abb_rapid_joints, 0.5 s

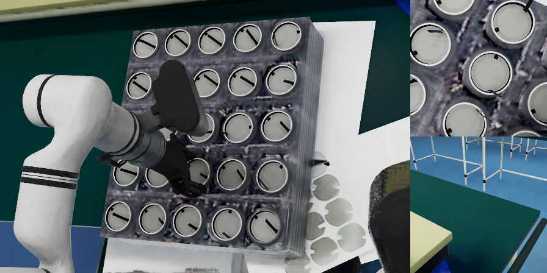R joints 12 116 -44 -115 -132 -92 147, 430 -317 200, 79 23 -58, 28 -96 1, 62. L joints -34 -71 105 84 111 97 -120, 326 343 93, 0 0 -100, -100 -10 0, 47. Camera -5 1 936, 39 32 -87, -20 -89 -42
T_ROB_R: MoveAbsJ [12.3,115.8,-44.0,-115.1,-131.6,-92.2,147.3], vmax, fine, tool0;
T_ROB_R: g_MoveTo 62.0;
T_ROB_L: MoveAbsJ [-34.3,-71.1,105.0,83.8,110.5,97.4,-120.0], vmax, fine, tool0;
T_ROB_L: g_MoveTo 46.8;

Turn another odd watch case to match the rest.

T_ROB_L: MoveAbsJ [-35.7,-69.6,104.4,84.5,109.1,99.0,-117.3], vmax, fine, tool0;
T_ROB_L: g_MoveTo 58.4;
